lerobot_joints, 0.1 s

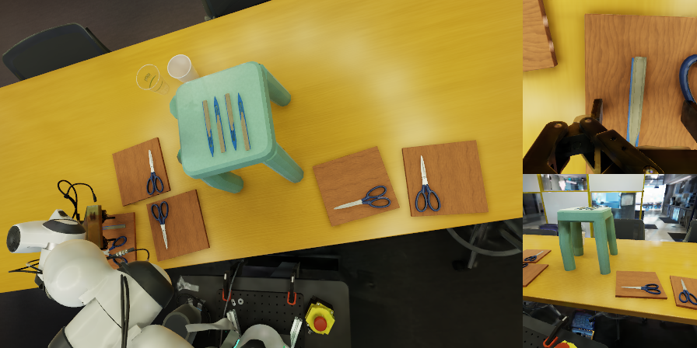R joints 27 54 41 -90 -44 125 -16, 349 585 23, 1 -6 -100, -99 -15 0, 71. Camera 452 -196 965, 11 22 -97, 3 -98 -22
{"j1.pos": 26.8, "j2.pos": 54.4, "j3.pos": 40.7, "j4.pos": -89.9, "j5.pos": -43.9, "j6.pos": 125.2, "j7.pos": -15.8, "grip.pos": 85}

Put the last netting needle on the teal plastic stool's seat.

{"j1.pos": 27.3, "j2.pos": 55.9, "j3.pos": 41.2, "j4.pos": -87.7, "j5.pos": -43.3, "j6.pos": 127.0, "j7.pos": -16.0, "grip.pos": 85}
